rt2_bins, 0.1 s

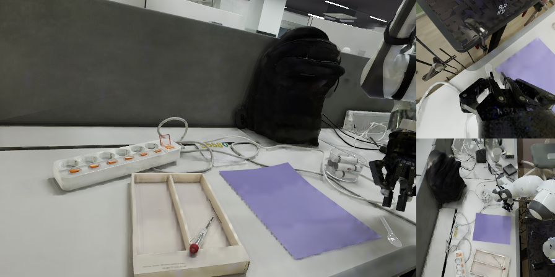R 307 -329 73, -36 35 -86, 65 76 4, 26. Camera 78 330 350, 80 -48 -36, -45 -88 18

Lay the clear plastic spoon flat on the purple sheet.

0 127 126 126 129 130 126 181
